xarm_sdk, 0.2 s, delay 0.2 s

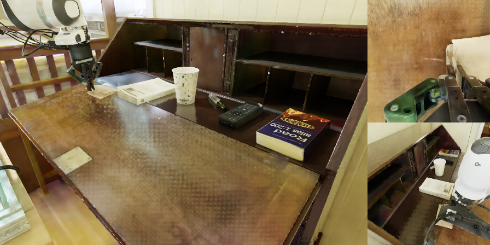R 410 197 22, 7 0 -100, 100 0 7, 9. Camera 83 -642 289, 63 63 -45, 71 -71 -1
arm.set_servo_cartesian([410.3, 196.5, 22.5, 176.0, -0.1, 90.0])
arm.set_gripper_position(85)

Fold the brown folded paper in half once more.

arm.set_servo_cartesian([410.5, 195.5, 22.3, 176.0, -0.1, 90.3])
arm.set_gripper_position(0)
